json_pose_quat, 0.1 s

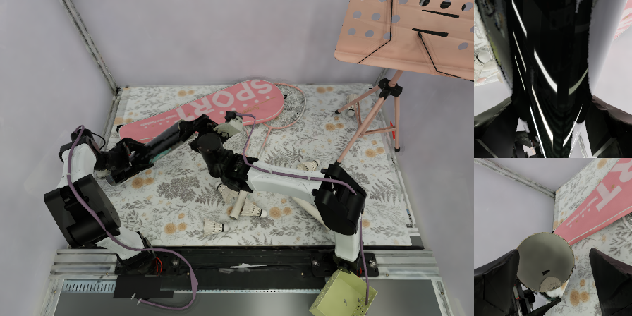R 340 154 254, 93 34 -14, 9 -57 -81, 75. L 313 328 138, 42 -48 -77, 89 36 27, 66. Camera -175 -1 955, 51 3 -86, 1 -100 -3
{"right": {"position": [0.340, 0.154, 0.254], "rotation": [0.402, -0.719, 0.226, -0.519], "gripper": 0.075}, "left": {"position": [0.313, 0.328, 0.138], "rotation": [0.335, 0.561, 0.753, -0.071], "gripper": 0.066}}

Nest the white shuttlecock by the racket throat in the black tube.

{"right": {"position": [0.340, 0.155, 0.257], "rotation": [0.407, -0.718, 0.226, -0.518], "gripper": 0.077}, "left": {"position": [0.313, 0.329, 0.137], "gripper": 0.025}}
